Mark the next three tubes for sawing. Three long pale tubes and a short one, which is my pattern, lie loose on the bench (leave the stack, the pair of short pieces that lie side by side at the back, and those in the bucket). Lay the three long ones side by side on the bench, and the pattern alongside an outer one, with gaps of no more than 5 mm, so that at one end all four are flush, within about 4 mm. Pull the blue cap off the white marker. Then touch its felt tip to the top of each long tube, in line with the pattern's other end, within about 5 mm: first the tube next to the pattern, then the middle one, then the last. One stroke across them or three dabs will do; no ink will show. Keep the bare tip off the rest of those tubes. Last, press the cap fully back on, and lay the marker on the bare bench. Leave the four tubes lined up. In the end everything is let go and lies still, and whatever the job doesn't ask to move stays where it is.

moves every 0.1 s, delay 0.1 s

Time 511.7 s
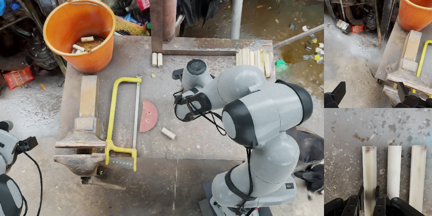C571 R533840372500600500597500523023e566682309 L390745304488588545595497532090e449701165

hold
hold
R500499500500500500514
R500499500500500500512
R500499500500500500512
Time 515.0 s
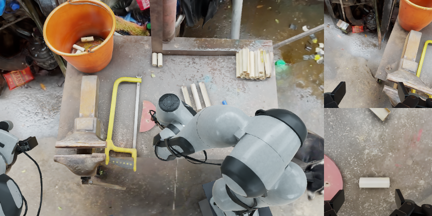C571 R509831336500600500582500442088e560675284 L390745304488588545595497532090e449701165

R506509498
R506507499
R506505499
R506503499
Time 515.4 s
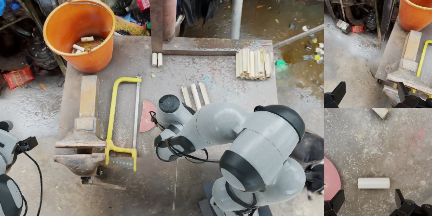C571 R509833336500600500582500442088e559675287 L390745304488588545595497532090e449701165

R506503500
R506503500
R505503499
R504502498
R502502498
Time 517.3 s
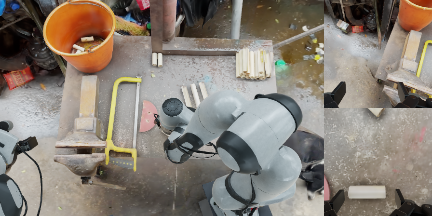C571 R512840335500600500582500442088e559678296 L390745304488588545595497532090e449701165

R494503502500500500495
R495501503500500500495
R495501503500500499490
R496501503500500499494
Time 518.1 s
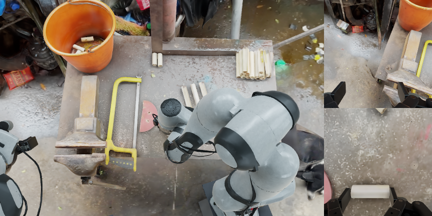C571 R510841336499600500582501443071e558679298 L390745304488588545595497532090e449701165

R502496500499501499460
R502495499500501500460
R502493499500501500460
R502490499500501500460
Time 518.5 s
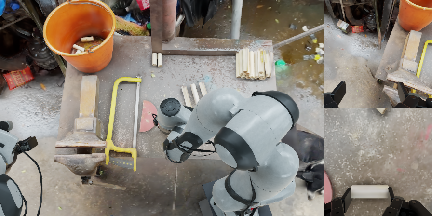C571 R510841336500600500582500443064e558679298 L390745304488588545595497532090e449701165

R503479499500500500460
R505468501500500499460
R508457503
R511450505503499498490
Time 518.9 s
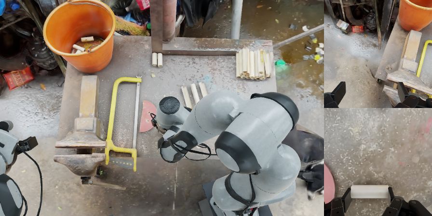C571 R507838335498600497581500441064e558678295 L390745304488588545595497532090e449701165

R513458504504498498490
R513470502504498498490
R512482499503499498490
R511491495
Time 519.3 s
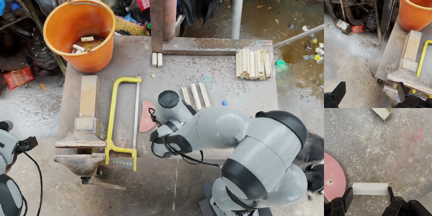C571 R508828337500600499581500442053e560674282 L390745304488588545595497532090e449701165

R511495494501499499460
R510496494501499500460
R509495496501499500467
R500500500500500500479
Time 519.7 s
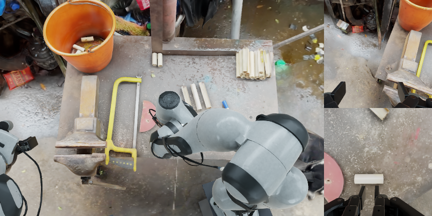C571 R509828335500600498582499442004e560674280 L390745304488588545595497532090e449701165

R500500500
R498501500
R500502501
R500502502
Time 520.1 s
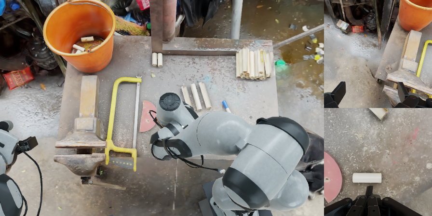C571 R509828335500600499582499443000e560674278 L390745304488588545595497532090e449701165

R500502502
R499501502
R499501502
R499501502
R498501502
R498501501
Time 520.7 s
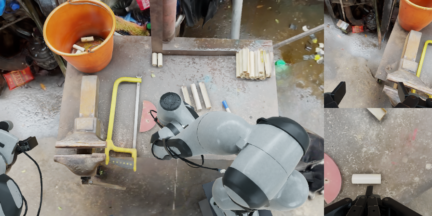C571 R510828335500600499582499443000e560674278 L390745304488588545595497532090e449701165

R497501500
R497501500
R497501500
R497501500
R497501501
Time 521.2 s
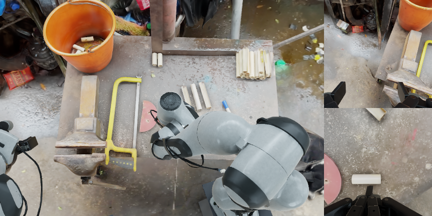C571 R510828335500600499582499442000e560674278 L390745304488588545595497532090e449701165

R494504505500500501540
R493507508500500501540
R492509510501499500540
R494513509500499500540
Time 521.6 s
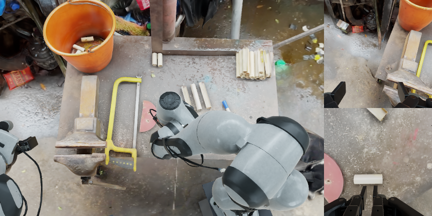C571 R509828336500600499581499442022e560674279 L390745304488588545595497532090e449701165

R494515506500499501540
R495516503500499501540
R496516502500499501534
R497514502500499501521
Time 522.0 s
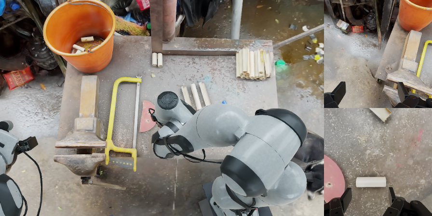C571 R508831337501600499581499441081e560675285 L390745304488588545595497532090e449701165

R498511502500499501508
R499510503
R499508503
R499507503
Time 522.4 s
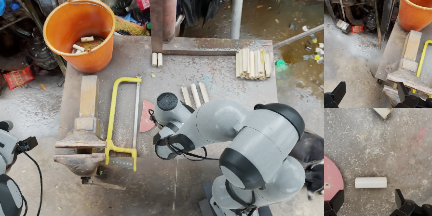C571 R508832337501600499581499441089e559676288 L390745304488588545595497532090e449701165

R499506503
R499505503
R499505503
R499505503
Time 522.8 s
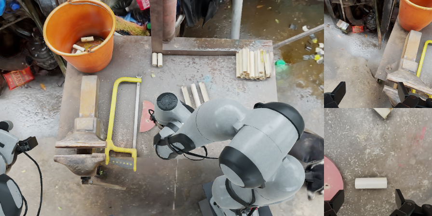C571 R508833337500600499581499441089e559676289 L390745304488588545595497532090e449701165

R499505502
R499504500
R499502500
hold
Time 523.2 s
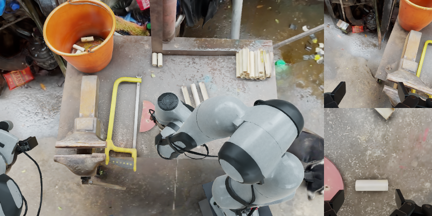C571 R507834338500600499581500442089e559676291 L390745304488588545595497532090e449701165

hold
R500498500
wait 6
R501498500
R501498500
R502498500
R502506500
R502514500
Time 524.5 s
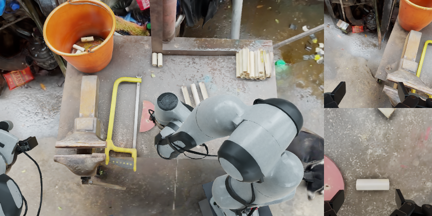C571 R507834338500600499582500442089e559677292 L390745304488588545595497532090e449701165

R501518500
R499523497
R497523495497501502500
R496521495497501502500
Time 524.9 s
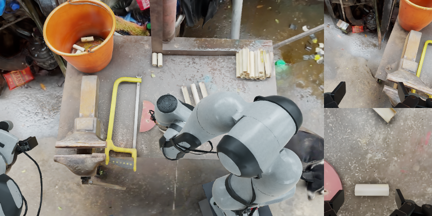C571 R508837339501600502582500443089e559678295 L390745304488588545595497532090e449701165

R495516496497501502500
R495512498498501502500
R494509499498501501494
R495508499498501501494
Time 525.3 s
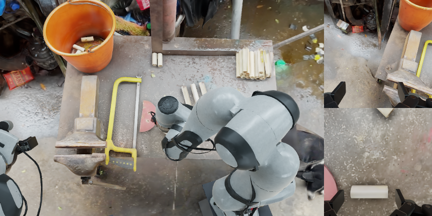C571 R509840338501600501582500442088e558679298 L390745304488588545595497532090e449701165

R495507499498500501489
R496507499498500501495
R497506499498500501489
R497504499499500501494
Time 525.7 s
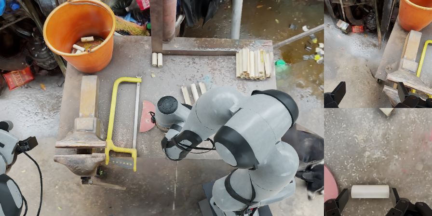C571 R508840338500600500582500442077e558679299 L390745304488588545595497532090e449701165

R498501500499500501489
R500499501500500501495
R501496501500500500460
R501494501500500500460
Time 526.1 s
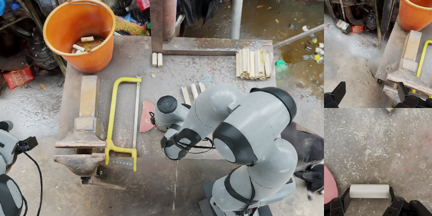C571 R507841338500600499582500442065e558680301 L390745304488588545595497532090e449701165

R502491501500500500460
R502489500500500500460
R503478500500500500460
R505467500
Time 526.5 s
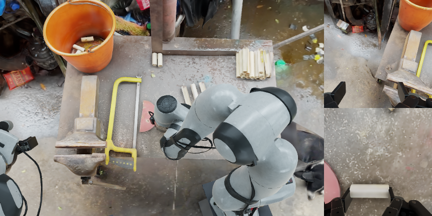C571 R506841338499600499581500442064e558680300 L390745304488588545595497532090e449701165

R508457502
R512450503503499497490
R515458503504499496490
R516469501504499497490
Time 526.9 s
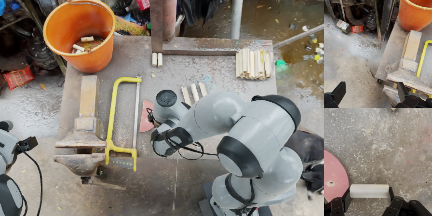C571 R504833338497600496581500441064e559677293 L390745304488588545595497532090e449701165

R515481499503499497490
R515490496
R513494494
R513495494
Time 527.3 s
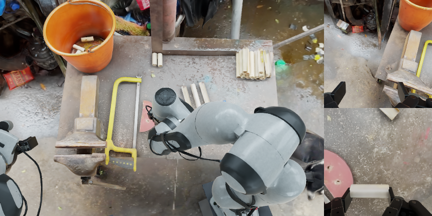C571 R505829339499600498581500441064e559675285 L390745304488588545595497532090e449701165

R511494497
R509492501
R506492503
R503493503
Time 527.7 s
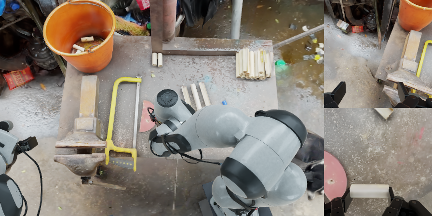C571 R507828337500600498581499442064e560675282 L390745304488588545595497532090e449701165

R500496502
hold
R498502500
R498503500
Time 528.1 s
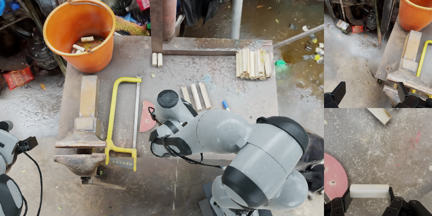C571 R508826338500600500581500442064e560674279 L390745304488588545595497532090e449701165

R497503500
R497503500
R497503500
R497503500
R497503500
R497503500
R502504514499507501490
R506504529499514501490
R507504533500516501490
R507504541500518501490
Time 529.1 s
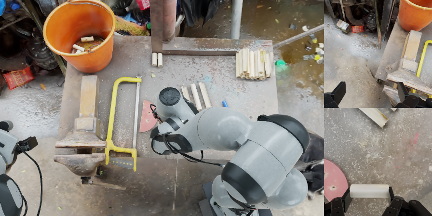C571 R510827341500600499577500436064e560674281 L390745304488588545595497532090e449701165

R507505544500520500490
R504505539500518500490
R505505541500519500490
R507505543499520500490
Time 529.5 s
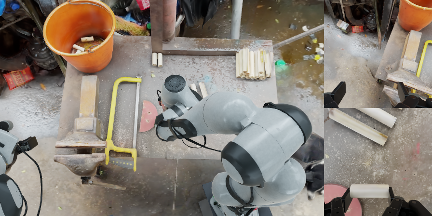C571 R513827353499600500563500423064e562676290 L390745304488588545595497532090e449701165

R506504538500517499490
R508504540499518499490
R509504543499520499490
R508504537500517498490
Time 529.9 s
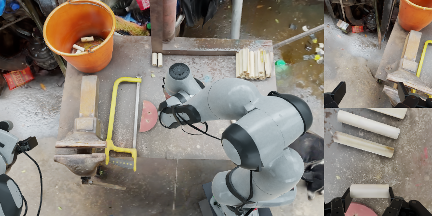C571 R516828364498600499547500412064e564678298 L390745304488588545595497532090e449701165

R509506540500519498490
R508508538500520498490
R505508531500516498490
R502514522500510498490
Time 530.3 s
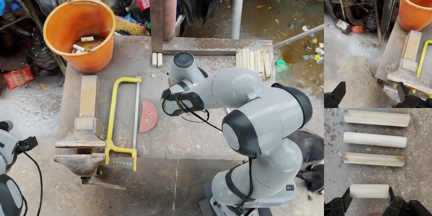C571 R520829376498600499527500404064e565681306 L390745304488588545595497532090e449701165

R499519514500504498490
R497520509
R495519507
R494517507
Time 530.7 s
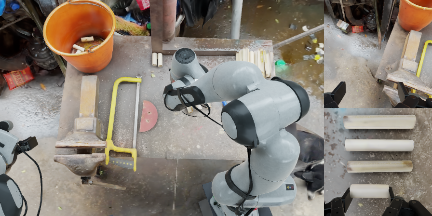C571 R521834378498600498523498403064e566683311 L390745304488588545595497532090e449701165

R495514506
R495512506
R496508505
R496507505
